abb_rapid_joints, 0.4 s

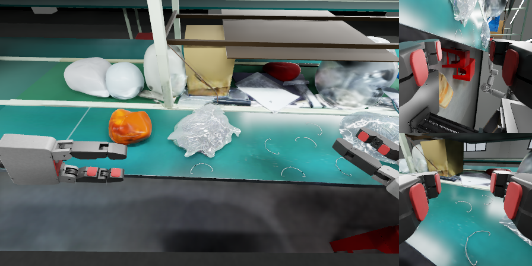R joints 89 -64 125 85 101 -61 104, 604 -549 146, 90 42 -9, 42 -91 -2, 106. L joints -94 -46 82 -97 -112 85 -17, 494 262 137, 19 -92 -33, 1 -33 94, 106. Torso joints 461. Base. Head 0 46. Camera 137 1 662, 69 0 -72, 1 -100 0
T_ROB_R: MoveAbsJ [89.0,-63.6,125.0,84.8,101.2,-60.8,103.9], vmax, fine, tool0;
T_ROB_R: g_MoveTo 106.0;
T_ROB_L: MoveAbsJ [-94.1,-46.5,82.1,-96.7,-112.3,85.1,-16.6], vmax, fine, tool0;
T_ROB_L: g_MoveTo 106.0;
Set_torso [461.2];
Set_base [0.0,0.0,0.0];
Set_head [0.0,45.8];

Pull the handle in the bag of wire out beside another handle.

T_ROB_R: g_MoveTo 105.9;
Set_base [-14.5,13.5,0.0];
